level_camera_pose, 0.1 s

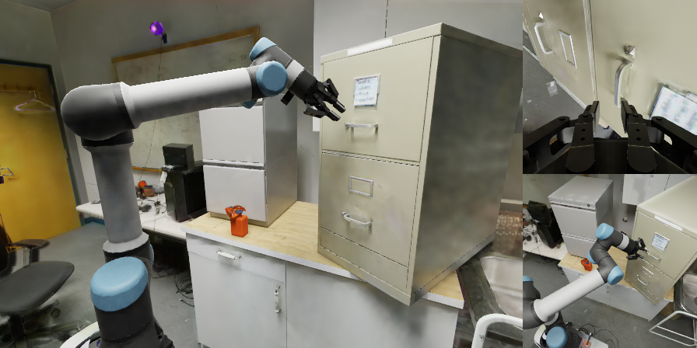R 227 0 787, 78 63 -3, 59 -71 40, 26. Camera 580, -1 23 97, 100 4 0
R557500447578563497559429540026

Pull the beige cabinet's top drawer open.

R558498450580559489559428537026
